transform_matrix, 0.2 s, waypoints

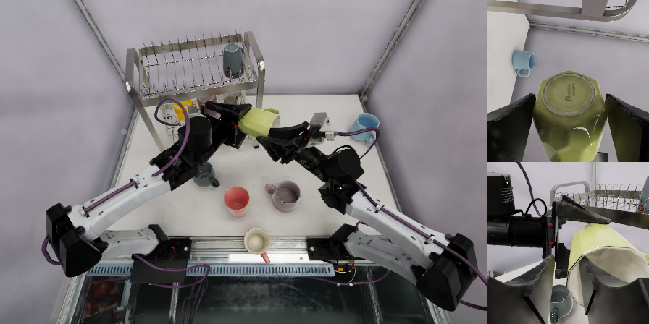R 227 -42 375, 47 79 39, 87 -48 -9, 29. L 307 8 346, 86 -48 -16, 15 -5 99, 78. Camera -125 2 848, 50 2 -87, 0 -100 -2
right matrix: -0.111 0.874 0.472 0.227 -0.382 -0.477 0.792 -0.042 0.918 -0.092 0.387 0.375; gripper: 0.029
left matrix: 0.480 0.154 0.864 0.307 0.877 -0.049 -0.479 0.008 -0.031 0.987 -0.159 0.346; gripper: 0.078

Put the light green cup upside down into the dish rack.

right matrix: -0.079 0.871 0.485 0.229 -0.364 -0.478 0.799 -0.041 0.928 -0.114 0.355 0.365; gripper: 0.030
left matrix: 0.474 0.130 0.871 0.306 0.880 -0.054 -0.471 0.010 -0.015 0.990 -0.140 0.351; gripper: 0.037
